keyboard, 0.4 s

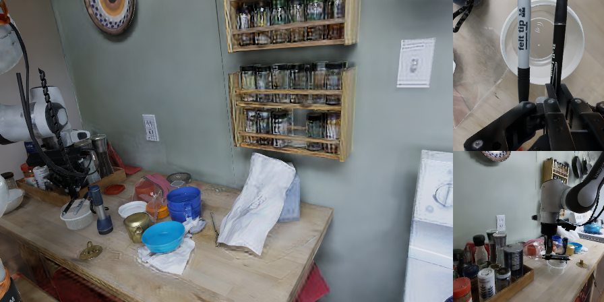R -535 430 883, 0 100 0, -99 -1 -14, 10. Camera 516, -3 34 94, 100 9 0

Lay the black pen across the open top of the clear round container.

> z14
